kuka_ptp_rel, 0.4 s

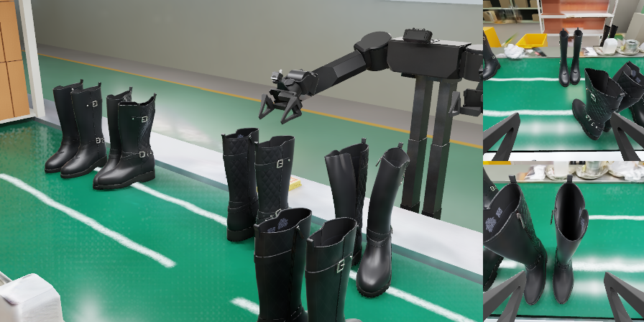R joints -64 31 56 -89 -48 -44 61, 747 -198 319, 82 2 -58, 1 -100 -1, 84. L joints 87 -74 -88 126 89 52 -14, 593 344 393, 96 0 -27, 0 -100 0, 99. Torso joints 61. Base. Camera 2013 824 769, -70 -63 -34, -67 74 0

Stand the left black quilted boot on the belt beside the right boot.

R: PTP_REL {A1 0.00, A2 0.75, A3 0.02, A4 -1.80, A5 0.08, A6 -0.64, A7 0.83}
R: GRIP(85.0)
L: GRIP(100.0)
